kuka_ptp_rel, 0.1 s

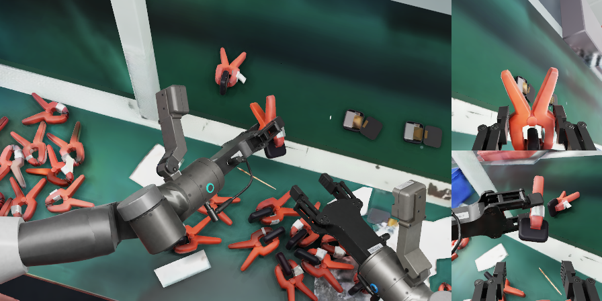R joints 47 63 -81 -116 83 -7 -1, 430 -40 153, 61 76 -21, 66 -64 -40, 53. L joints -44 48 72 -115 -117 -23 33, 512 52 140, 83 -41 -38, 6 -60 80, 42. Camera 111 3 1049, 35 10 -93, 28 -96 0

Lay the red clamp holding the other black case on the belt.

R: PTP_REL {A1 -0.25, A2 2.63, A3 0.13, A4 -0.29, A5 0.53, A6 -0.48, A7 2.27}
R: GRIP(53.7)
L: PTP_REL {A1 -2.48, A2 -0.69, A3 0.10, A4 1.77, A5 -1.03, A6 4.22, A7 2.10}
L: GRIP(20.2)
